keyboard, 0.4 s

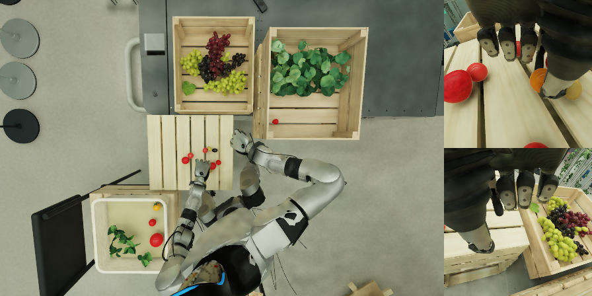R 77 713 -46, 14 98 -13, -90 18 40, 45, tips -18 63 142, -18 126 146, -20 81 88, -31 82 80, -48 89 77. L -86 863 -187, 12 99 -12, 16 10 98, 25, tips 7 74 140, 5 113 141, 11 84 89, 24 88 82, 39 94 78. Camera 987, 0 99 -10, 100 0 0

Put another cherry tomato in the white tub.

R> z3 L> r8 w1 x25
